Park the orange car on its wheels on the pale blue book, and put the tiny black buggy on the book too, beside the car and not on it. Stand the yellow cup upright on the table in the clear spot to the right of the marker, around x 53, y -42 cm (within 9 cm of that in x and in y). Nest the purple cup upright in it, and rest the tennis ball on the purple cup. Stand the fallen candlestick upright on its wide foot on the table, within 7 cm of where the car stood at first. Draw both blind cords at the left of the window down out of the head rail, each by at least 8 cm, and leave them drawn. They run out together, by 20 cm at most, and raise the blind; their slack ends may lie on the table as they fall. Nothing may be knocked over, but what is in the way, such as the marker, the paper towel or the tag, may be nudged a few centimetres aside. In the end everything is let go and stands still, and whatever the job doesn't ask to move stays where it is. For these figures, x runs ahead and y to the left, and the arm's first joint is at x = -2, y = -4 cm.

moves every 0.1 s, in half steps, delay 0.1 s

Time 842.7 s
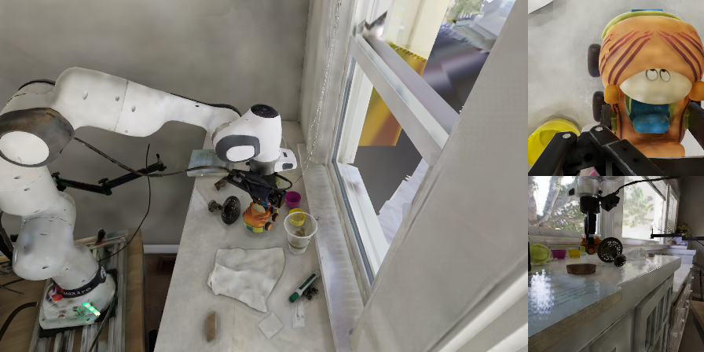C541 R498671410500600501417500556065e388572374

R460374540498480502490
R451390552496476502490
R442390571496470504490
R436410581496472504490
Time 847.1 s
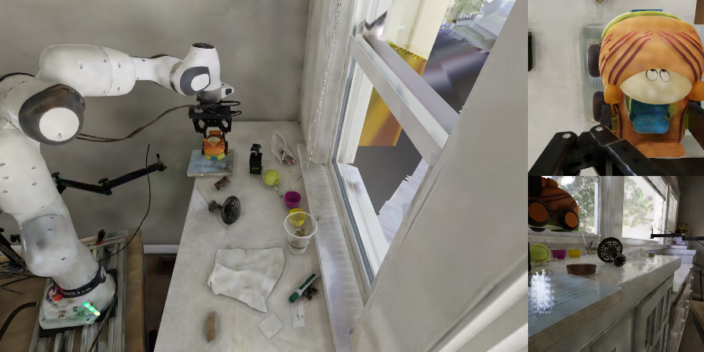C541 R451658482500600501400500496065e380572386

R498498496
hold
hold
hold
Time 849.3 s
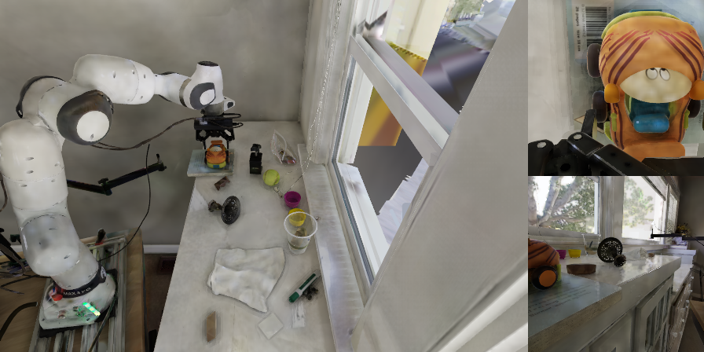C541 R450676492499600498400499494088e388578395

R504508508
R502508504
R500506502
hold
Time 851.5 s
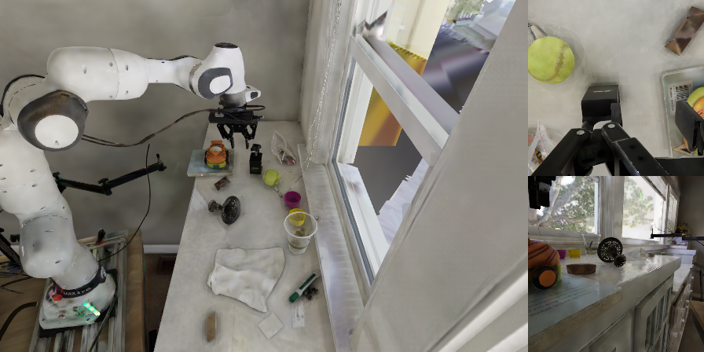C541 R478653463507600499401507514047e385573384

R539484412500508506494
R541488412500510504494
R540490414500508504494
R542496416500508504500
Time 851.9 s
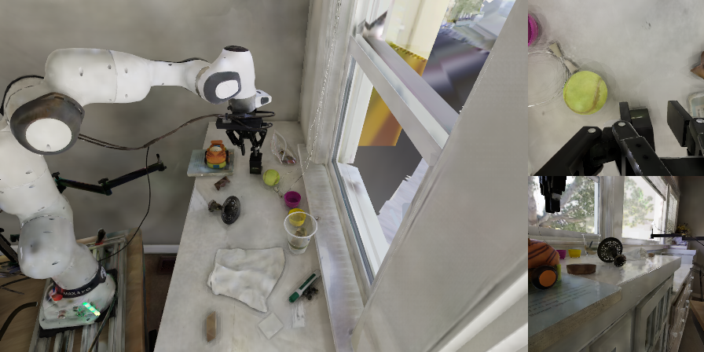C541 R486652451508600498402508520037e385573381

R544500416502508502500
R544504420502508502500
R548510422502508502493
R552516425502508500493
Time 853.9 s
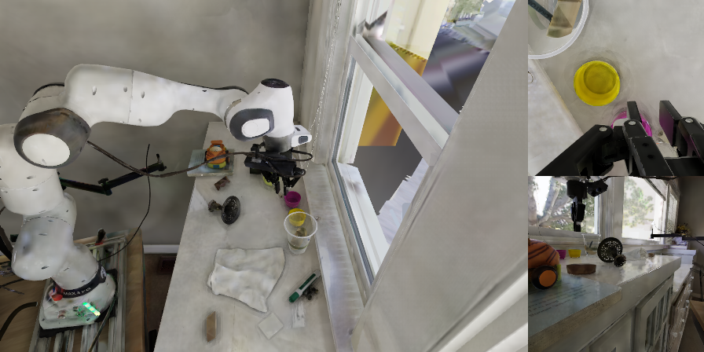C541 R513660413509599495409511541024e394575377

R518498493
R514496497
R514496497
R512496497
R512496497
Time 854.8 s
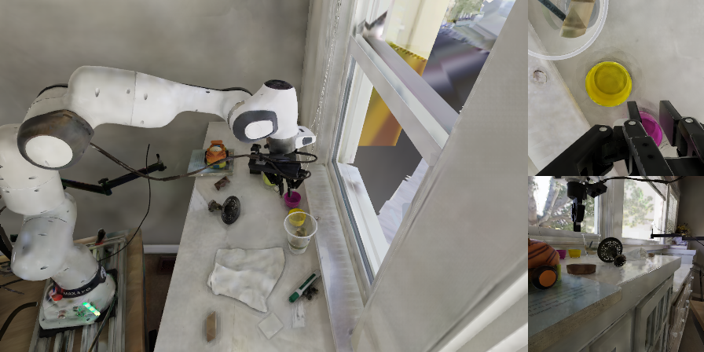C541 R516660411510599495409511540024e396576376

R496500502
R494498502
R494498500
R494498500
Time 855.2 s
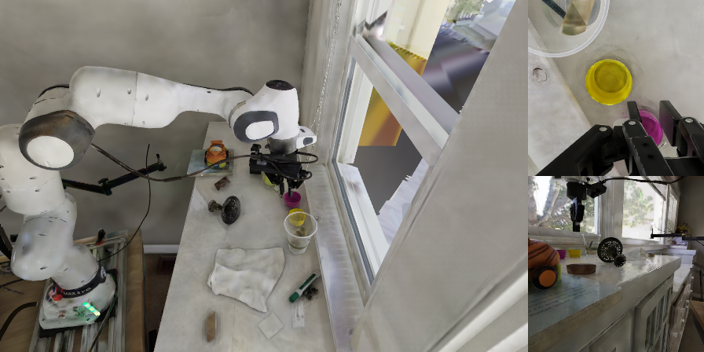C541 R516660412510599496409511539024e396576377

R494500500
R496500500
hold
hold
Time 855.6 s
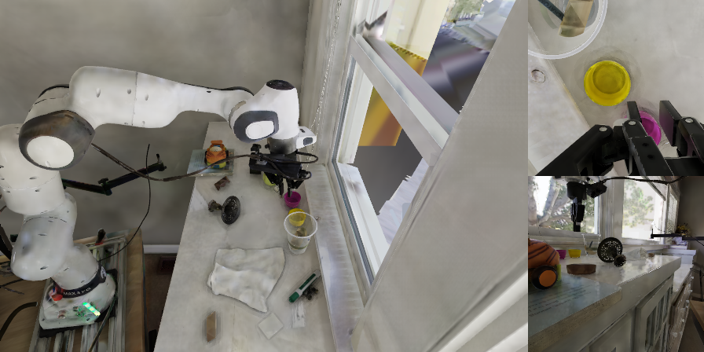C541 R515660412509599496409510540024e396576377

hold
R506524494498486496500
R513550489498470492500
R521580487497466490500
R525600483497468488500
R523592485497476490500
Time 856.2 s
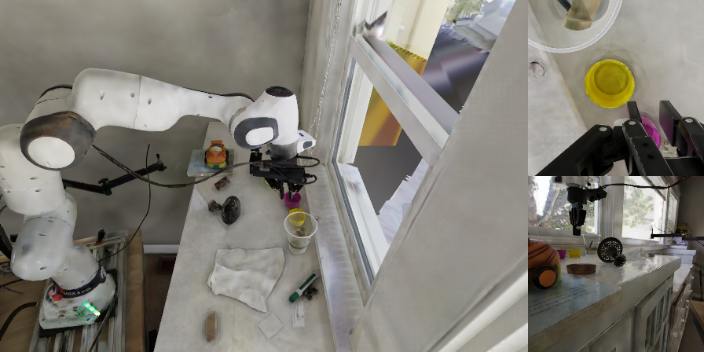C541 R517665411511599497405511528024e397577377

R519582487498484492500
R517572489498490492500
R514556491498494492500
R512546493498496492500
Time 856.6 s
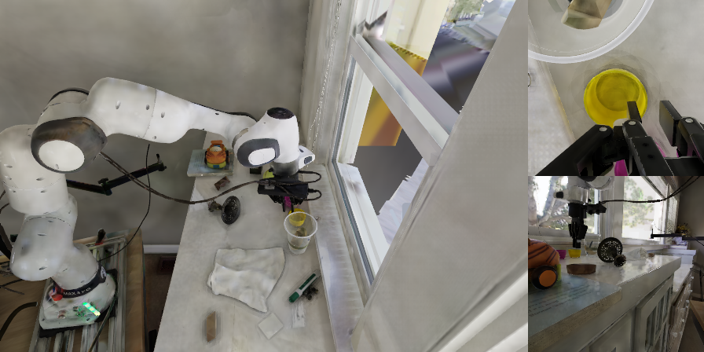C541 R519678410512599497403513521024e401579377

R510532493498498492500
R510522493498498494500
R508514492498498494500
R508510492498498494500
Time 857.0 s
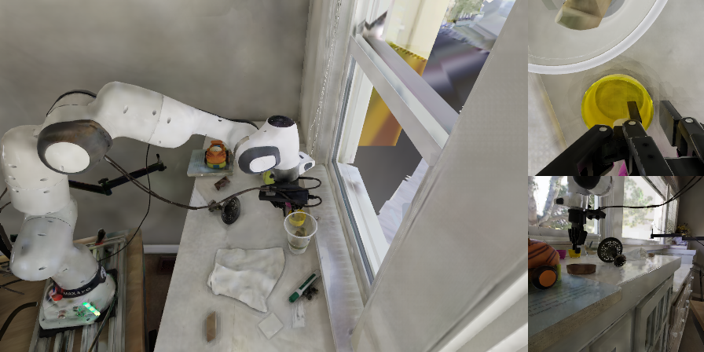C541 R519682410512599498403513521024e403580377

R508506494498498492476
R508506494498498492476
R506506494498498494479
R504506494496498494488
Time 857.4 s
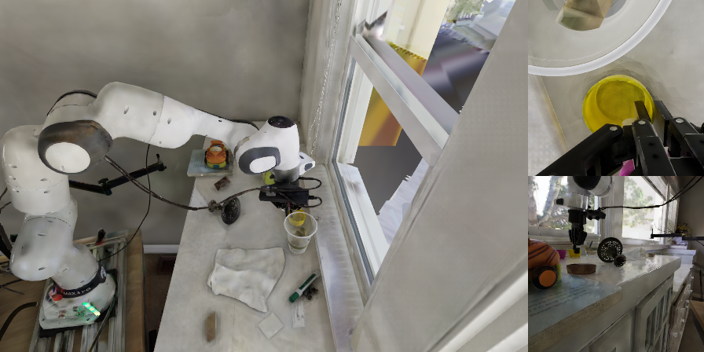C541 R520682410513599498403513521008e403580377

R502508494496498496495
R498510496
R494510496
R492510498
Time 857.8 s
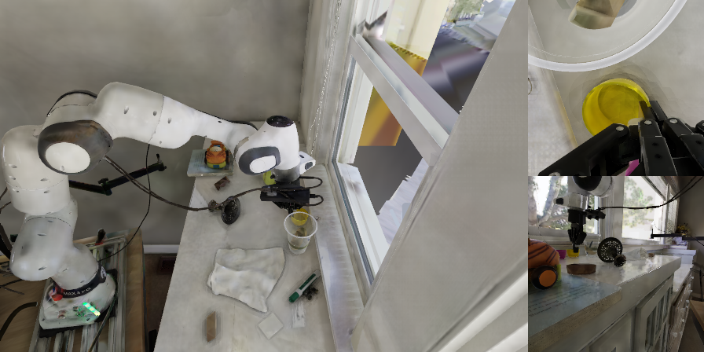C541 R521682409516599497403516520004e403580377

R492510498
R492510498
R492510498
R472504505
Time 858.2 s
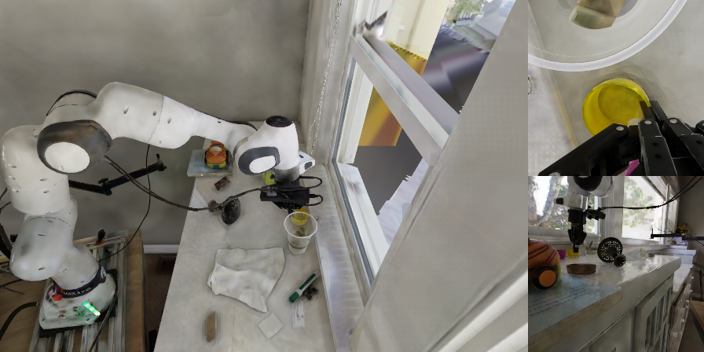C541 R521682409516599497403516519004e402580377

R451500514
R441472515
R435444519
R435404509
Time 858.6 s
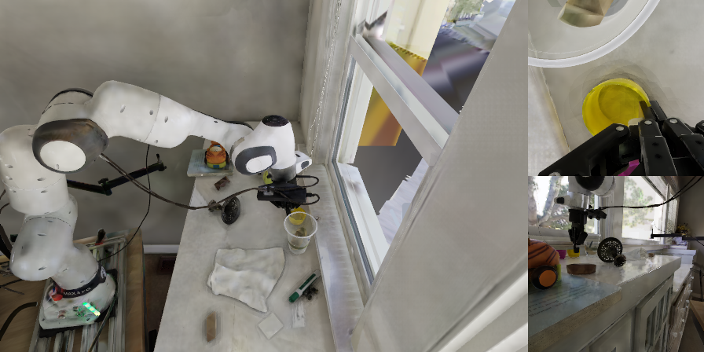C541 R518681410516599497403517519004e400578377

R438366497
R437340485
R433330479
R434340457
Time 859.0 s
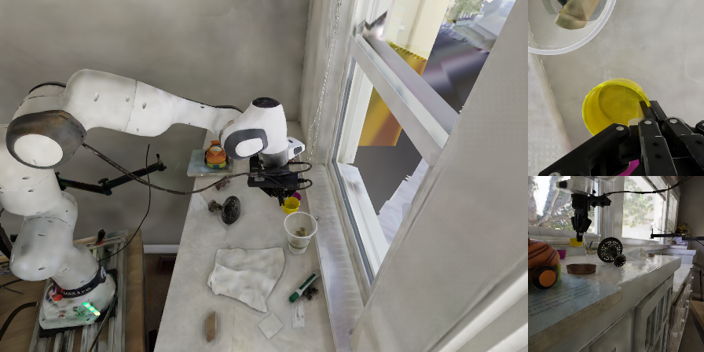C541 R512667410516599496403517519004e391574375

R439354437
R454392418
R465426406
R471454404506498504497
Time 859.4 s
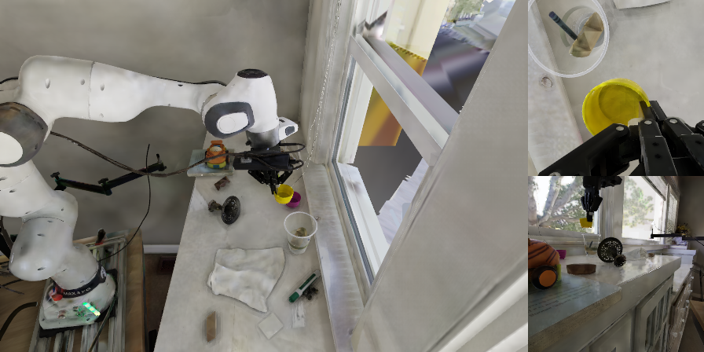C541 R506648400517598494404518520004e380570371

R475474437506498504497
R477482439506498504497
R479482437506498504497
R480482425506498504497
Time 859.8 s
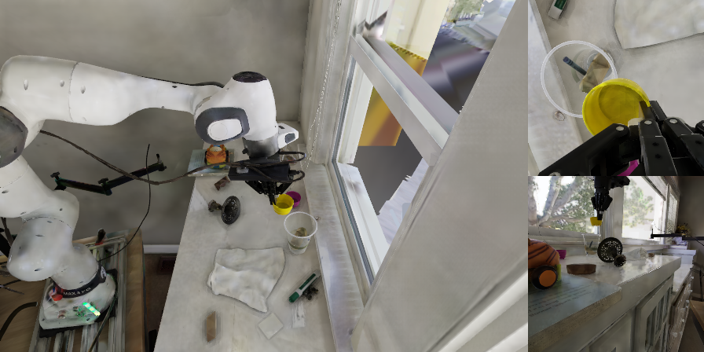C541 R505646388517598494404518520004e377569368

R483480441506498502497
R483480439506498502497
R483482435506498502497
R486484425508498500497
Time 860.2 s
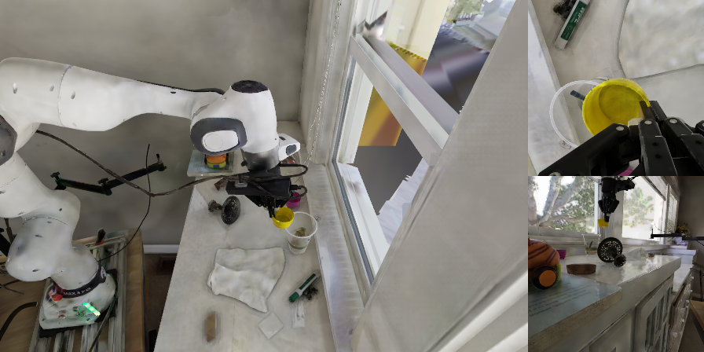C541 R505646376516599493404517520004e375568366

R487484443508498500497
R491488441508498500497
R495494440506498498497
R500500430506498498497
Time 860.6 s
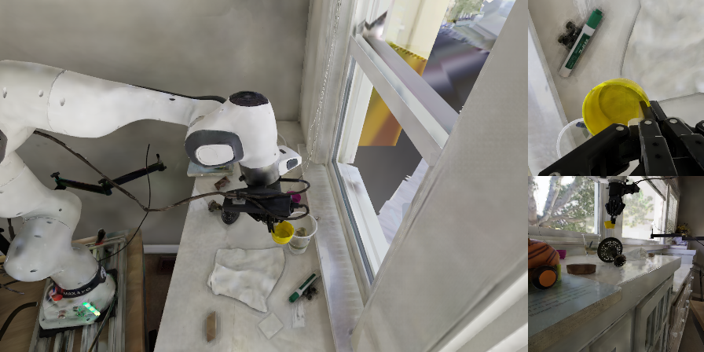C541 R504647364515599494403516520004e375568365

R501498448508498498497
R505506446508498498497
R513512445506498496497
R517522433506498496497
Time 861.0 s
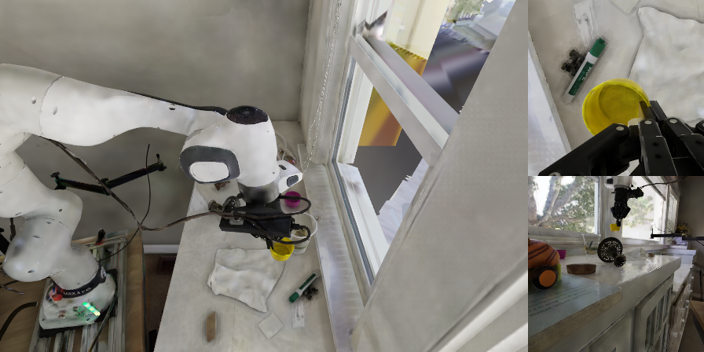C541 R503649354514599494403515520004e375568363

R519516451506498498497
R521524449506498498497
R527528447506498498497
R531534439506498496497
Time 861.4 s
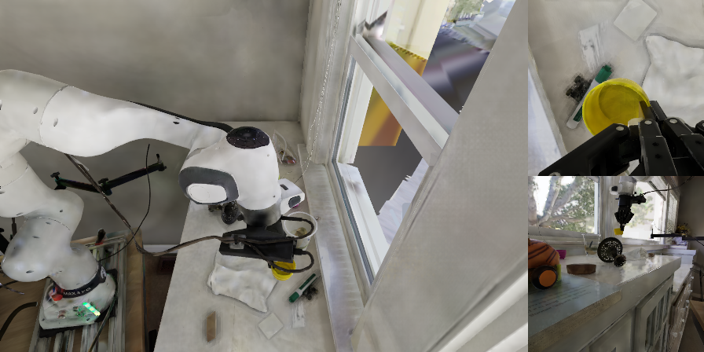C541 R504654344514599494403515520004e377569362

R526524453506498496497
R527526449506498498497
R529528447
R533530442
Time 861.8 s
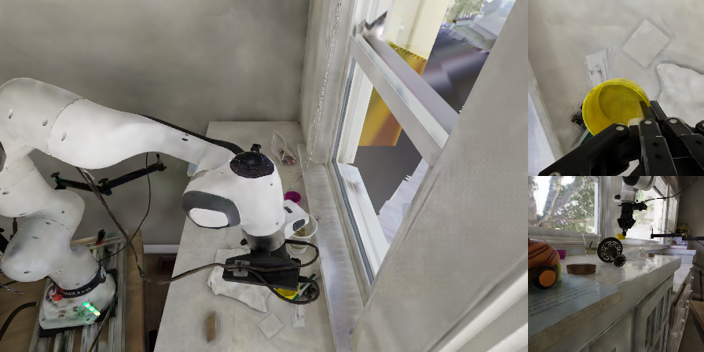C541 R506660335514599495403515520004e382570361

R532520452
R534516456
R534510464
R534506468
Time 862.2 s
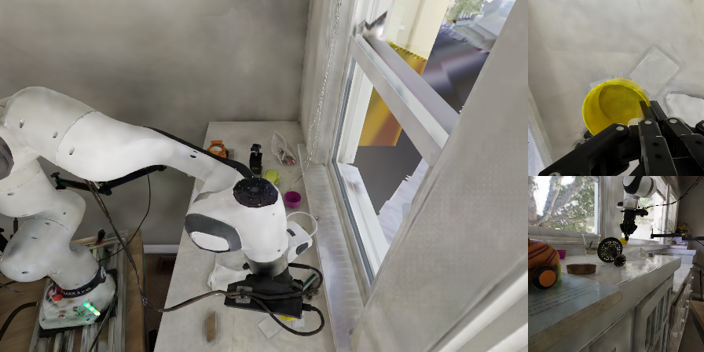C541 R507667327514599495403514520004e386571360

R534502470
R531500476
R531496480
R529494483
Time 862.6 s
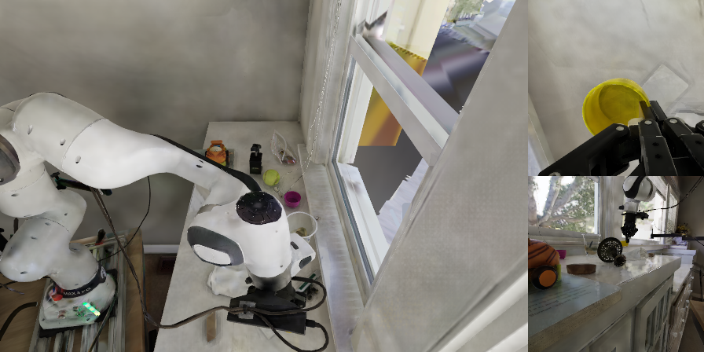C541 R508670322513599495403514520004e389572359

R529492485
R529492485
R527492485
R527490489
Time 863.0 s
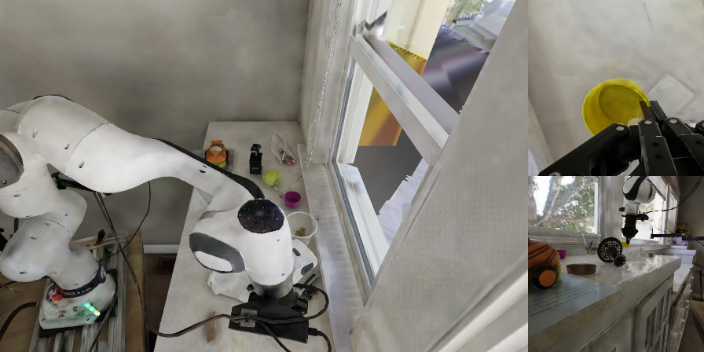C541 R509671319513599495403514520004e391573359

R524488493
R524484499
R524482501
R524482501
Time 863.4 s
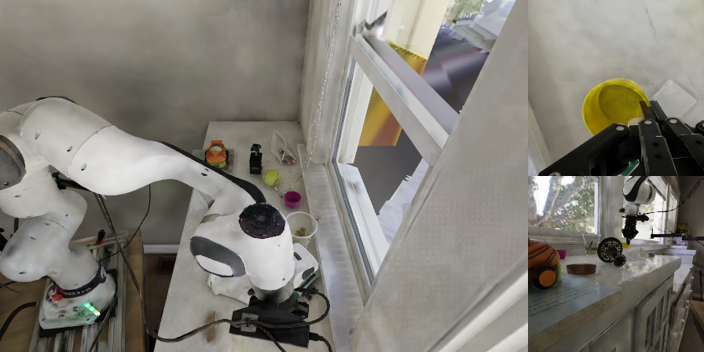C541 R509672318513599495403514520004e392574359

R524482501
R520486501
R512492501
R504496502
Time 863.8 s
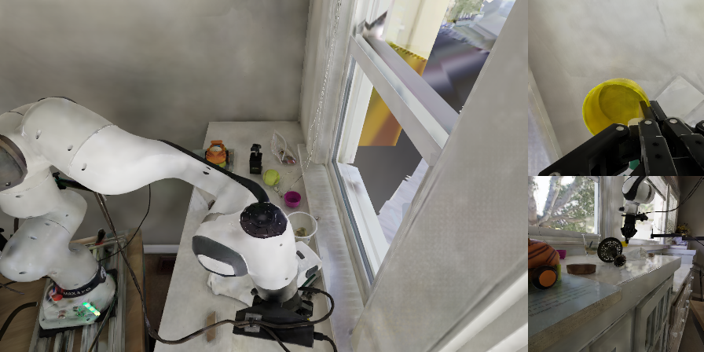C541 R512670318516599497403516520004e393574359

hold
R494500504
R494500504
R494498504
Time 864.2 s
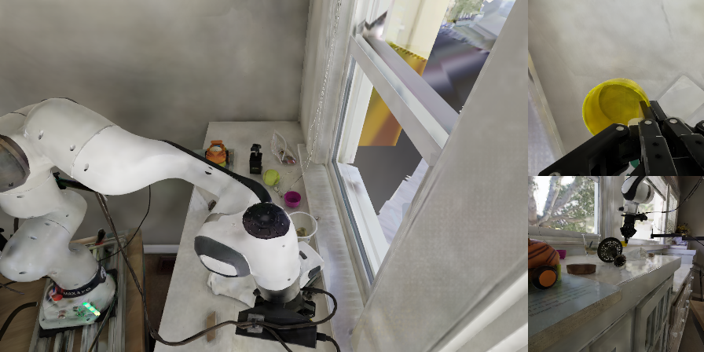C541 R513670318516599497403516520004e393574359

R496498504
R498498502
hold
hold
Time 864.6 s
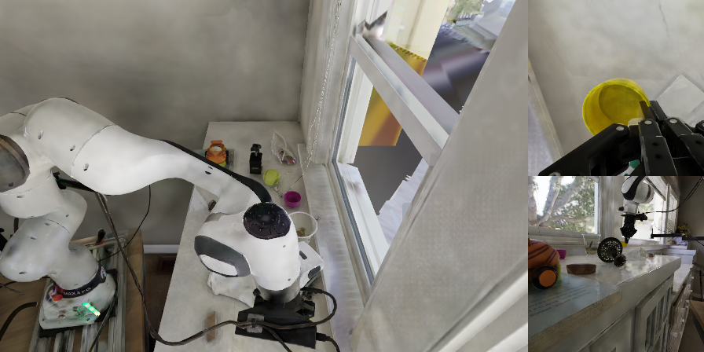C541 R512670318515599497403515520004e394574359

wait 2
R503526490
R507554478
R507554478
R509560480
R511558483
R511546489496500494497
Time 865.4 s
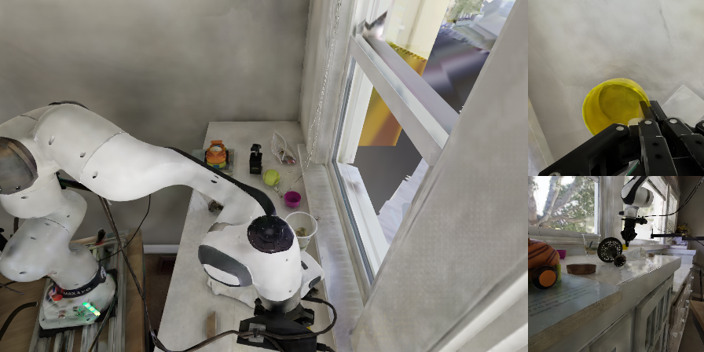C541 R512677317513599498403513520004e397576358

R507538488498502494497
R505526490498502494497
R502520492498500494497
R502514492498500494497
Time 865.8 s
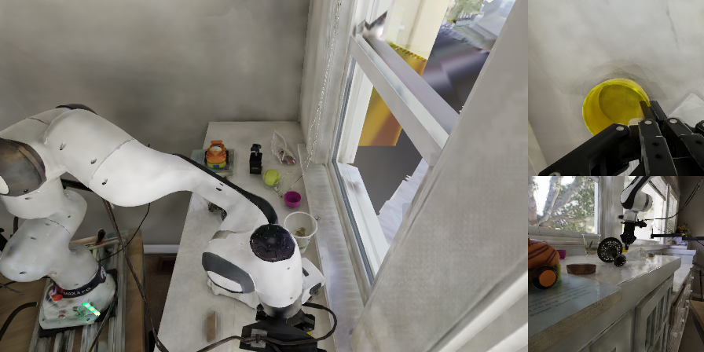C541 R513681316513599498403513520004e399577358

R502512492
R502512492498500494521
R502510492498500494521
R502510492498500494519
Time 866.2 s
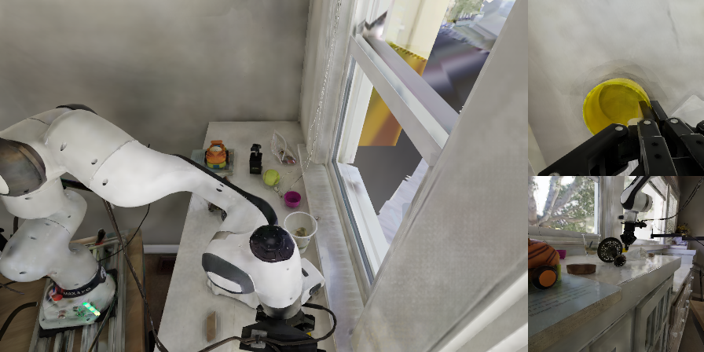C541 R513682316514599497403514520009e399577358

R500510494500500496510
R500506498
hold
hold
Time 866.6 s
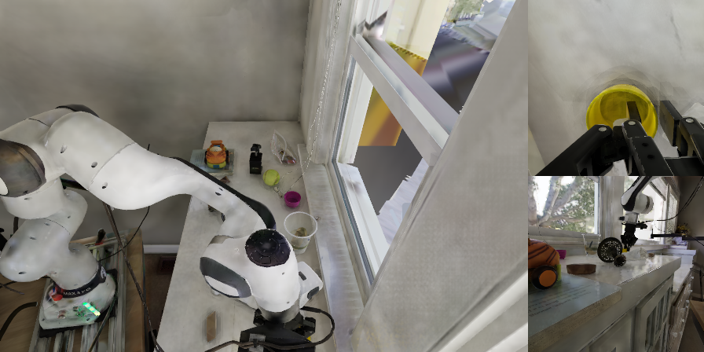C541 R513683315515599497403516520025e399577358

R502498504
hold
hold
hold
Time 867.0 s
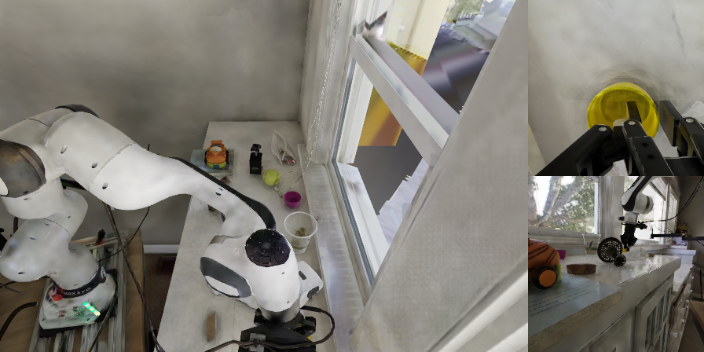C541 R513683315516599497403516519025e399577358

hold
R490454501
R480410505
R478390541
R474384577
R477404597
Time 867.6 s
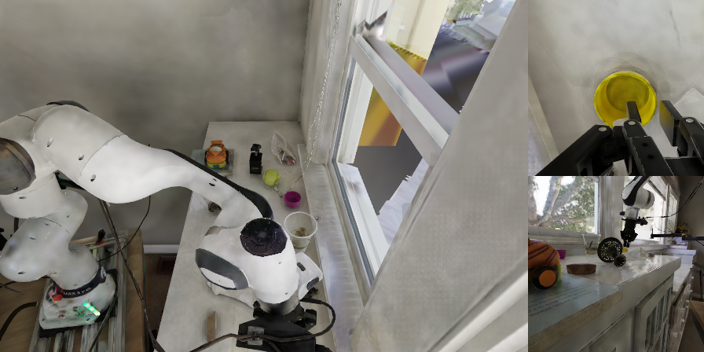C541 R513674317518598498403518519025e395575358

R481428605498504506500
R483448597496504508500
R481462589496506508500
R482466585496506508500
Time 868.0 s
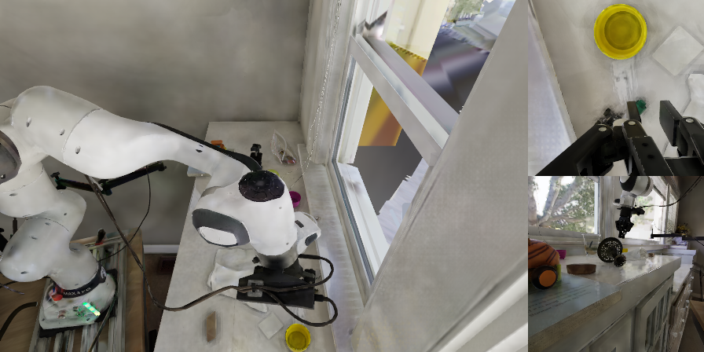C541 R513662333519598499403518518025e387572361

R482464585496506506500
R482466585496504506500
R482466587496504506500
R482470587496506506500
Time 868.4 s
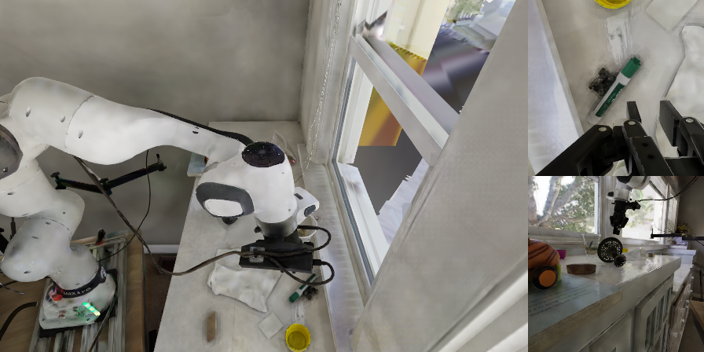C541 R514657347518598499403518518025e385571363

R484476587496506506500
R485482589496506506500
R486484587496506506500
R488488587494506506500
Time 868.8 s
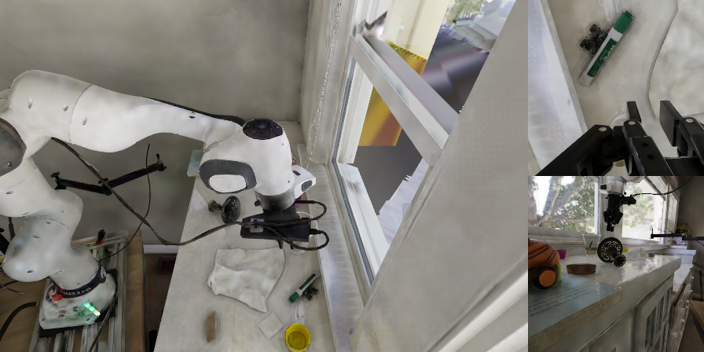C541 R513655362518598500403518518025e383570365

R490490588494506506500
R492492586494506506500
R494492586494506506500
R496494584494506506500
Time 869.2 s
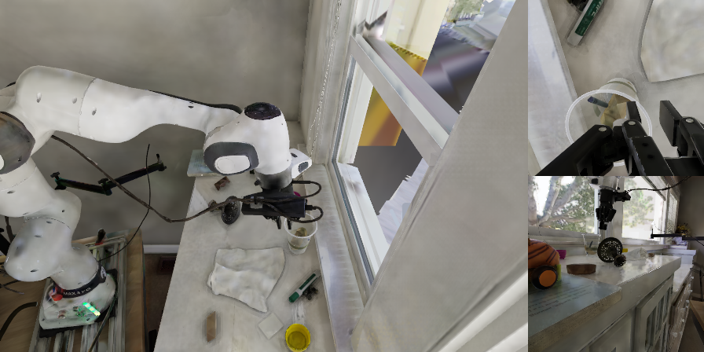C541 R513654377518598500403518518025e383570367

R498496584494506506500
R502498586494506506500
R506502586492506506500
R508502586492506506500
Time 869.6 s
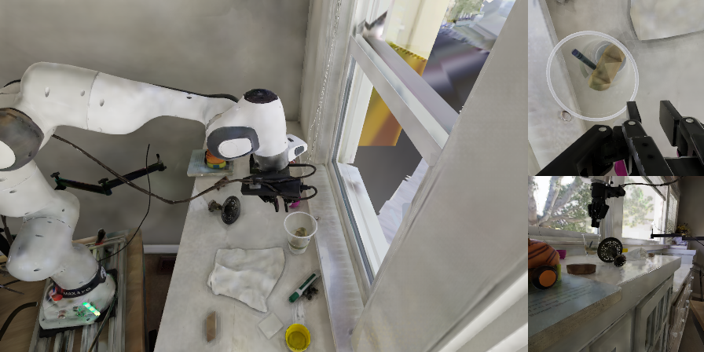C541 R511653391518598501403517518024e383570369

R510508587492506506500
R510512587492506504500
R512516585492506504500
R512522585492506504500
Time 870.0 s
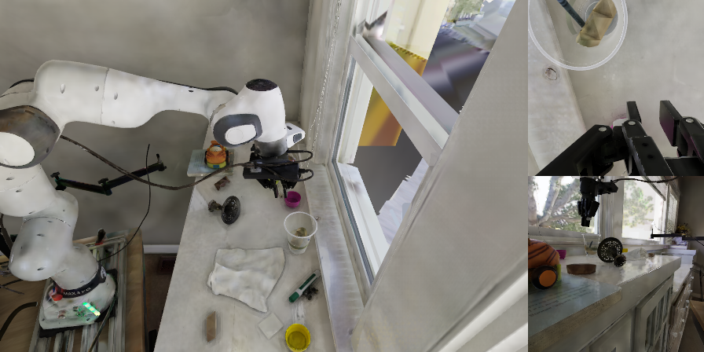C541 R511654406517598500403517518024e386571372

R514526585492506504500
R514528579492506504500
R513522557492506504500
R514522545492506502500
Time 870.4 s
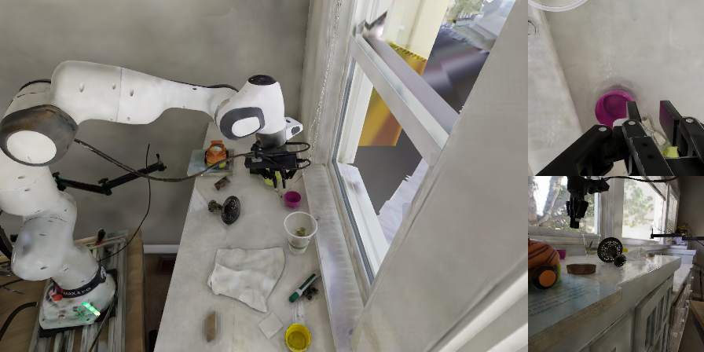C541 R511657419516599500403516517024e390573376

R514520537492508502500
R514520533492506502500
R514518531494506502500
R513516527494506500500
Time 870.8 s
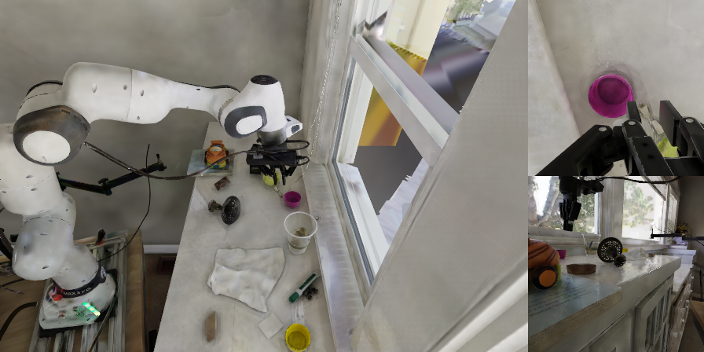C541 R512660425516599500403515518024e393575378

R513514521492506500500
R513512519492506500500
R513510519492506500500
R513510519494506500500
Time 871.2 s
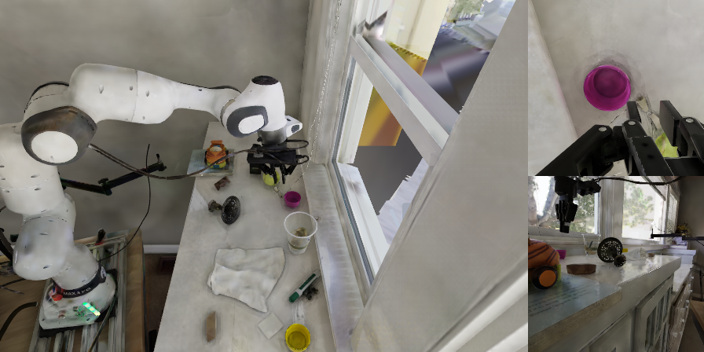C541 R512662429515599500403515518024e394576379

R513510517494506500500
R513508511492506500500
R512506507492504500500
R512506503492504498500
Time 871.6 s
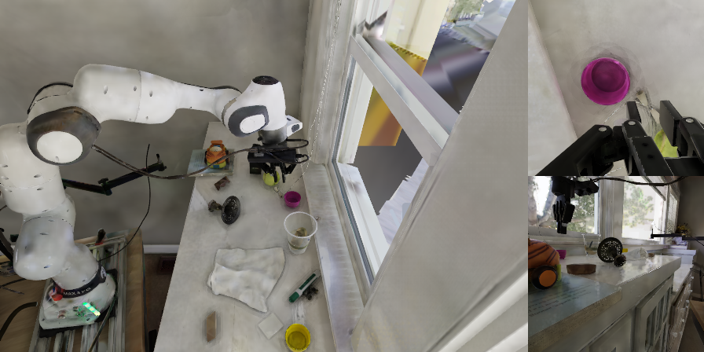C541 R512663431515599500403515518024e395576380

R510504501492504500500
R510504501494506500500
R510504501494506500500
R508504500494504500500
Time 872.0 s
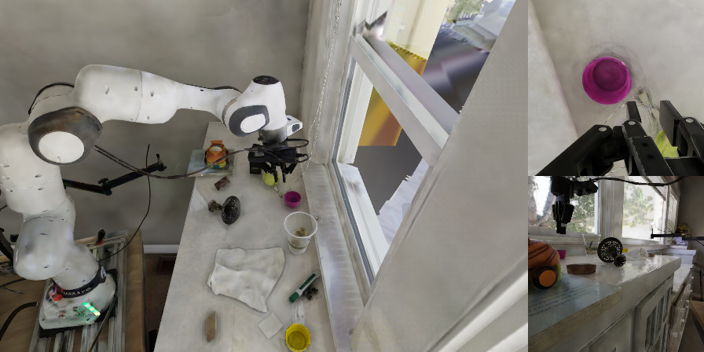C541 R512663431515599500403515518024e396577380

R506502498
R502500496
R500498496
R498498496
